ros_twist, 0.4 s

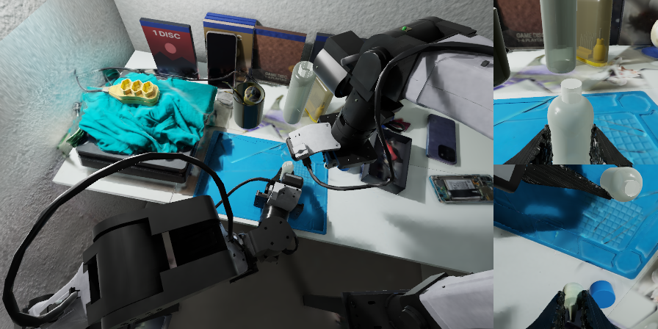R 272 -185 132, 0 -1 -100, 98 18 0, 13. L 289 -112 41, 94 -34 -6, -34 -94 -1, 25. Camera 48 -1 549, 47 -3 -88, -4 -100 2

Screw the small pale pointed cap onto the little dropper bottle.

right_twist: {linear: {x: 0.000, y: 0.000, z: 0.000}, angular: {x: 0.00, y: 0.00, z: 0.00}}
right_gripper: {position: 0.000}
left_twist: {linear: {x: -0.014, y: -0.028, z: 0.027}, angular: {x: 0.00, y: 0.00, z: 0.00}}
left_gripper: {position: 0.019}
